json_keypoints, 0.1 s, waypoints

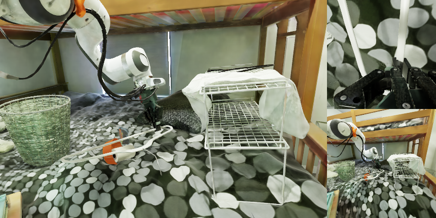R 618 218 167, 2 -41 -91, -12 91 -40, 11. Camera 221 -488 492, 50 82 -29, 84 -54 -5
{"arm": {"points": [616.3, 266.5, 276.4, 620.2, 204.0, 172.9, 616.5, 231.7, 160.5]}}

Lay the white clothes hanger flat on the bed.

{"arm": {"points": [614.4, 270.0, 221.8, 624.6, 211.6, 117.0, 621.5, 229.5, 108.7]}}
